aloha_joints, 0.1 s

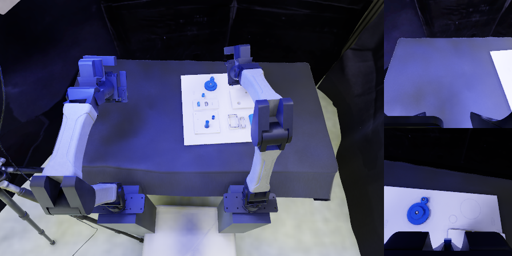R joints 5 111 89 -26 1 -3, 494 -212 109, 66 5 -75, 12 -99 5, 10. L joints 0 73 72 -41 0 1, 340 247 227, 74 0 -67, -2 -100 -2, 73. Camera -162 -27 917, 47 0 -88, -1 -100 0
[-0.007, 1.272, 1.260, -0.723, 0.000, 0.017, 0.99, 0.093, 1.944, 1.548, -0.446, 0.009, -0.059, 0.13]

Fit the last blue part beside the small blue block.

[-0.007, 1.272, 1.260, -0.723, 0.000, 0.017, 0.99, 0.199, 1.896, 1.487, -0.431, 0.134, 0.052, 0.00]
